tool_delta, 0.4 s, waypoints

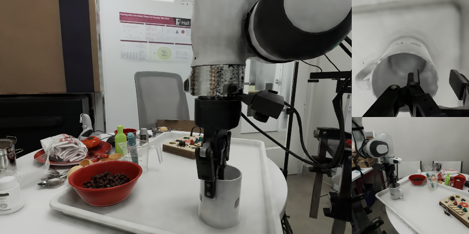R 70 191 351, 1 100 0, -46 1 -89, 42. Camera 276, 0 17 99, 100 0 0

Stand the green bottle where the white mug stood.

R481490446500497500499
